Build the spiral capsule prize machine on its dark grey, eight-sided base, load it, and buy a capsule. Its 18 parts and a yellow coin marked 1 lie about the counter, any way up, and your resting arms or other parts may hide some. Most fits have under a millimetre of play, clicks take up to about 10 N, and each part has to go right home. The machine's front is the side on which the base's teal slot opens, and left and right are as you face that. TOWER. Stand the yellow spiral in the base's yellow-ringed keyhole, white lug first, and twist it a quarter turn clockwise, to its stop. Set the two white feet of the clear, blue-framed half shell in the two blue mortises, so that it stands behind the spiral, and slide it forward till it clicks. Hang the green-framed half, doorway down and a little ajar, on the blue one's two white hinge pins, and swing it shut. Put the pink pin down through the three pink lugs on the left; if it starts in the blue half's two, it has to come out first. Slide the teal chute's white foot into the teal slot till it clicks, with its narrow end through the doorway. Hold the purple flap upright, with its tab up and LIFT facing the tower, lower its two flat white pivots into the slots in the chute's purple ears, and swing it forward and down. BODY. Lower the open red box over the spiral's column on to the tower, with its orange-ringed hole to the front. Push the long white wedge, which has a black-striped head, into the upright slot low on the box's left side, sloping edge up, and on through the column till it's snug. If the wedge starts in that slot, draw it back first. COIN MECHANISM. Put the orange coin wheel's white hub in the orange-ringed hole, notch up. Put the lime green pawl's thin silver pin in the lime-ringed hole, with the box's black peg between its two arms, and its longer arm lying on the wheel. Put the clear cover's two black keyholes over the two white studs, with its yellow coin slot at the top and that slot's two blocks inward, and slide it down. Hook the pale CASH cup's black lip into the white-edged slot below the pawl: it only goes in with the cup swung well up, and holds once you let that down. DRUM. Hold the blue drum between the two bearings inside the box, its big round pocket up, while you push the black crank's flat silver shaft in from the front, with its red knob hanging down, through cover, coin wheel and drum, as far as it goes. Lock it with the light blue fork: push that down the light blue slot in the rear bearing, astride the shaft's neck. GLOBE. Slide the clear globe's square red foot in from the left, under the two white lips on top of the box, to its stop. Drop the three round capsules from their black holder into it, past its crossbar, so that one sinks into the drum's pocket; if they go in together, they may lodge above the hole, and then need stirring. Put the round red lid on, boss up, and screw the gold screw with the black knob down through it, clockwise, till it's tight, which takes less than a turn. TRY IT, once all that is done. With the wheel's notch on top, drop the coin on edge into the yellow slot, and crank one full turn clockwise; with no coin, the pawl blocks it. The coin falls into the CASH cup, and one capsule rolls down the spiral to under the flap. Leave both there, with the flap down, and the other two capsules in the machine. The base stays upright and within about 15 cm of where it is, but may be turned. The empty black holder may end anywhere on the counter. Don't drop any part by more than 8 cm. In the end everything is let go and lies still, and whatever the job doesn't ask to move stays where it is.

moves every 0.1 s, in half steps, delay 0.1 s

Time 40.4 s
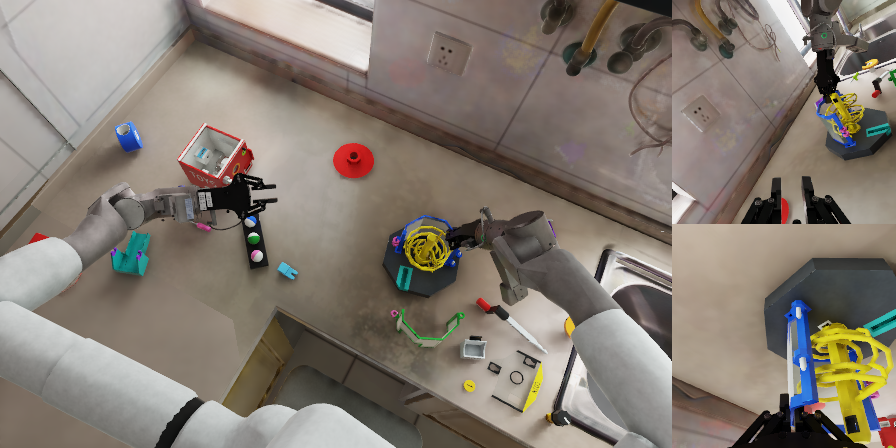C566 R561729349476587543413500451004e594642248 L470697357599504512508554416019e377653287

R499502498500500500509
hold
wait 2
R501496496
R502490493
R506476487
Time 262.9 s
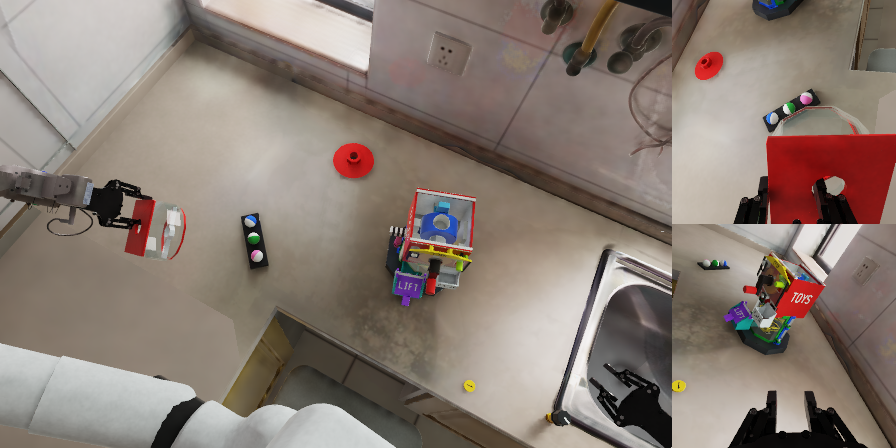C566 R610702272443528577563455563026e603667158 L409700349575566508485529406041e378629270

R491494505503498495493 L620458494493500465490
R482486510505496490493 L620458492493502465490
R458460520510492484500 L618458489491502465490
R440440528514490479500 L620458488491502465490e487526500
R423424534517488475500e496492493 L620456486489504466490e487532504
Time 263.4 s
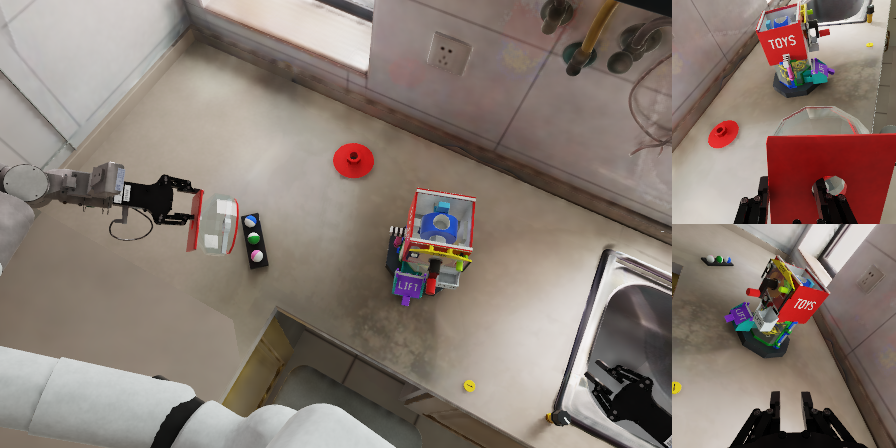C566 R605698275443530576556447564019e602667158 L438691347591541504493525403041e377631270

R419420535517488475500e499490498 L620454482486504465490
R414426532517486475500 L618452482484504465490
R412424533517486475500 L617454478483506468490
R414418534520486477500 L616452477483508468490
R414416534522486476500 L616452475481508466490
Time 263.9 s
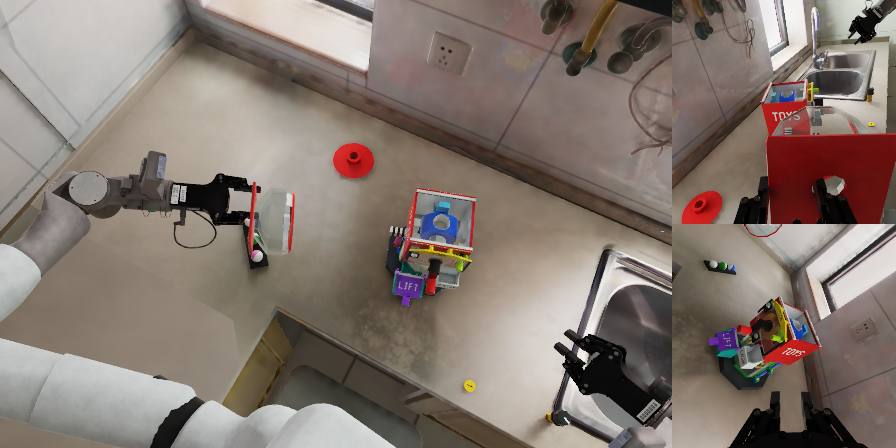C566 R583677285441531575535426558019e603666159 L470680343599511497496511401041e375641276

R416418534522486476500 L615450473477510468490
R414416532524486475500 L614450469477512470490
R414418532524486477500 L613446467475512470490
R414420532524486477500 L613444465472514471490
R414422534526484477500 L610442462470518472490
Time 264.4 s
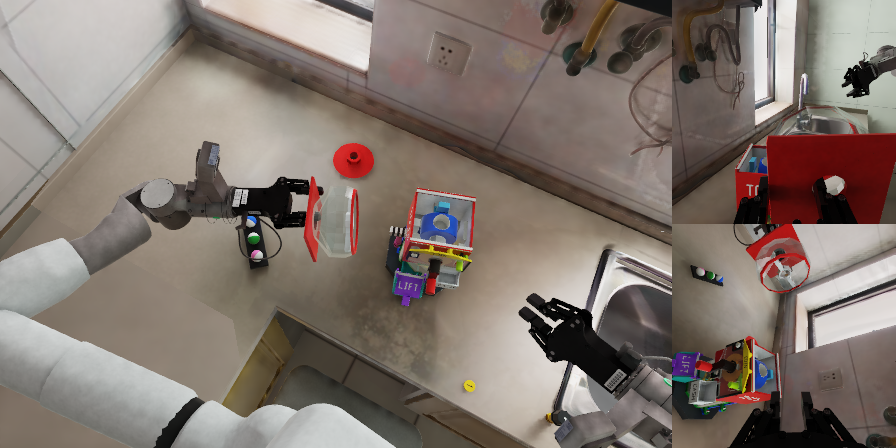C566 R565659293439528574515412546019e608662167 L495670337599487491490492401041e377654286

R413420535526484477500 L607440461467518471490
R411424536527482479500 L601440456462520473490
R409426536527482479500e522470585 L598440451458526474490
R411434542527482481500e518474595 L562452459462524479490e547580535
R409440544527480485500 L527468468466522486490e528554514
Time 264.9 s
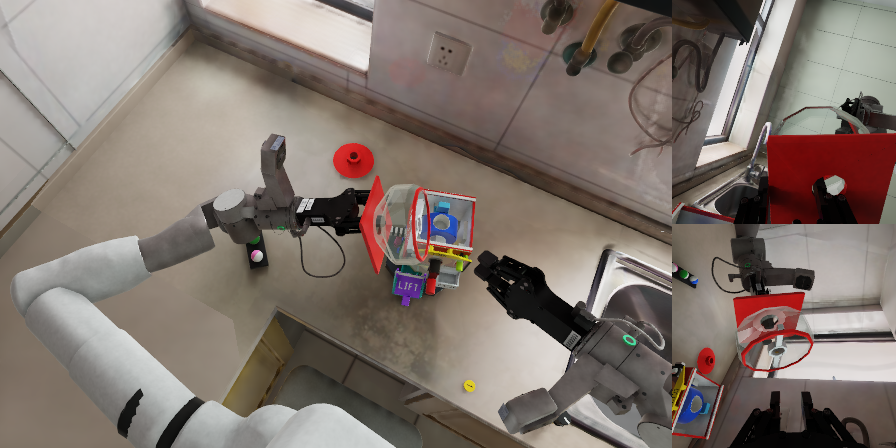C566 R544640303434523572492403524019e614652184 L520658328591462484469463412041e386675299

R420462545521484487500 L495488485479514492490
R430472542517486488500 L482498491488508496490
R454488532510490492500 L485500499495502497490
R471496522507494496500e499500540 L493498498
R489500512e501508521 L499494496
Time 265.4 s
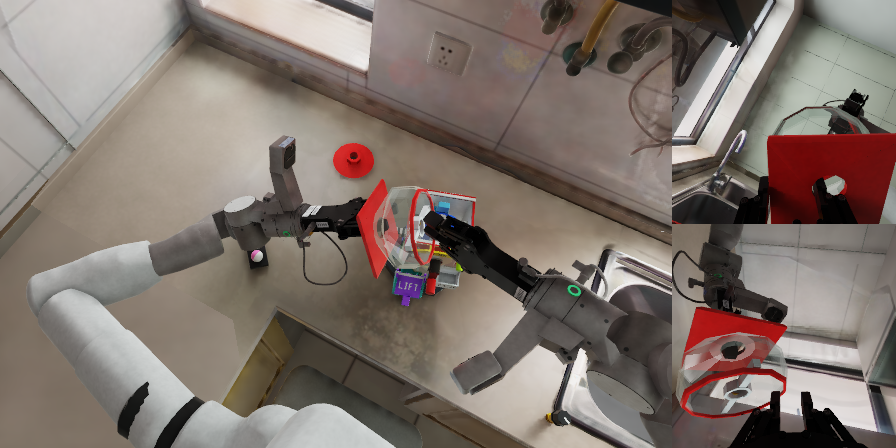C566 R527632312428520567480402507019e614646203 L520657325588455482460452422041e388680300

R495500504 L499492496
L499492496
L499494498
L498496501
L498496501
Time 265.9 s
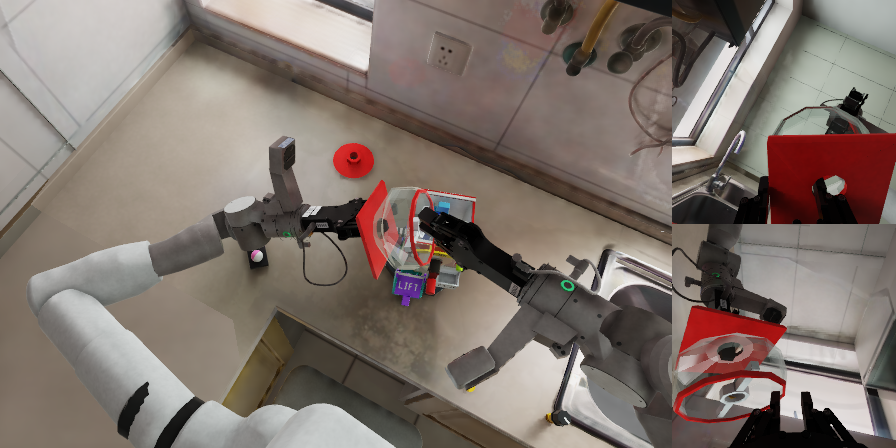C566 R526632313428519567479402506019e614647205 L520656325587455482459453422041e388680300

hold
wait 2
R487506513
R474512523501498502500
R468514525
R475514525
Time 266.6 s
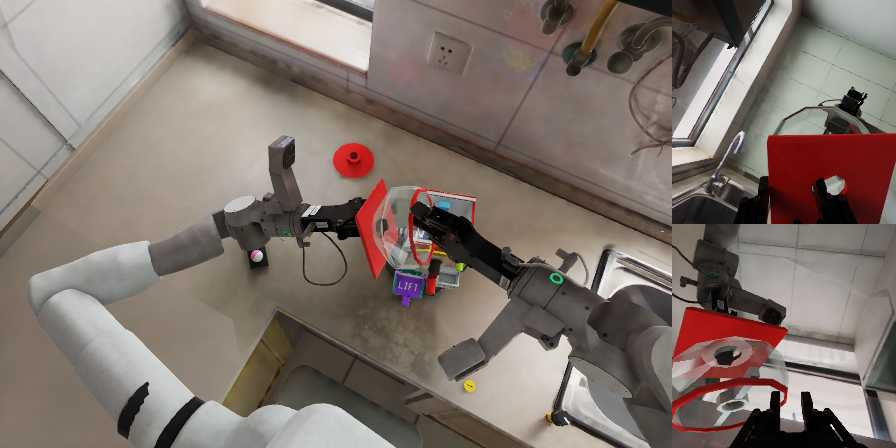C566 R523633316428518567480402505019e614646209 L520656325587455482459453422041e388680300

R476510523
R477510520
R485508511
R495504504
R500502500500500500481
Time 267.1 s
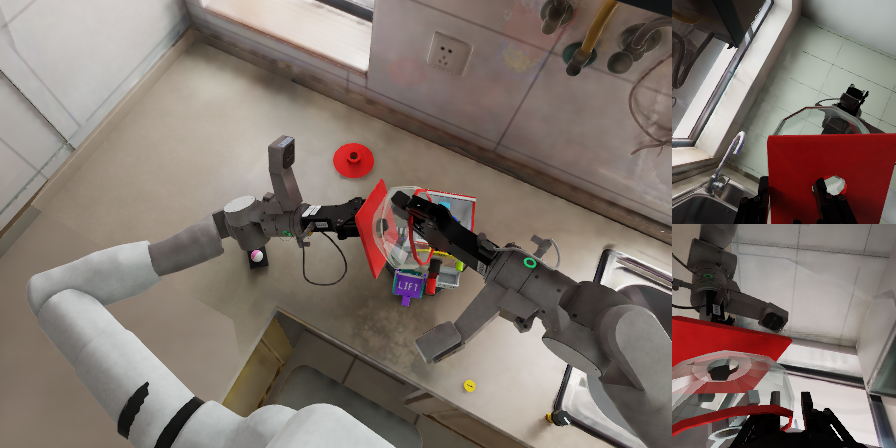C566 R518635320427518566480402505019e613646215 L520656325587455482459453422041e388680300

R500502500500500500481
R500502500500500500491
hold
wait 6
L502500499500500500514
L502500499500500500512
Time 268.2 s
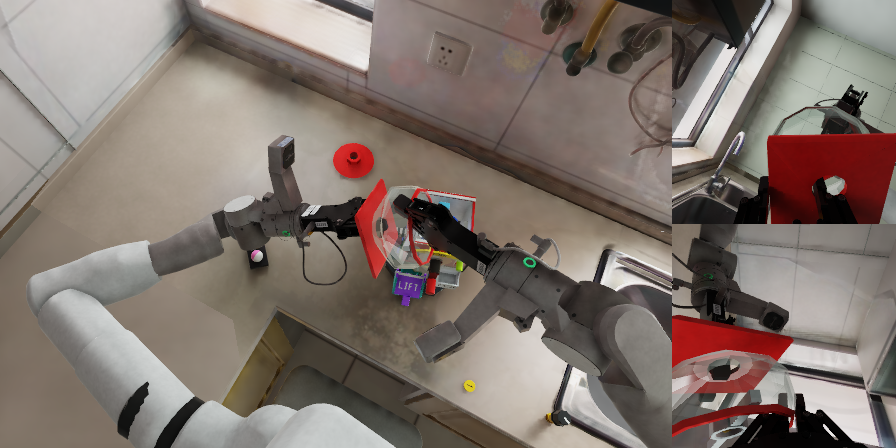C566 R518635321427518566480402505006e613646215 L520656325587455482459453422041e388680300

L499500498500500500511
R500494500 L500504500
R500494500 L500504500
R500494500 L500504500
R500494500
